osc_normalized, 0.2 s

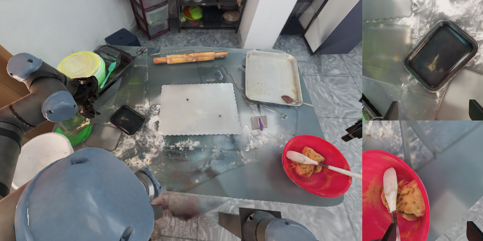R 374 -604 148, -23 31 -92, 60 -70 -38, 87. L 426 436 200, 26 -5 -96, -94 -23 -24, 87. Camera 70 4 773, 47 9 -88, 9 -99 -5

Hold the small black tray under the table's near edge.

[0.000, 0.000, 0.000, 0.000, 0.000, 0.000, -0.99, -0.020, 0.008, -0.180, 0.043, 0.019, -0.254, -1.00]
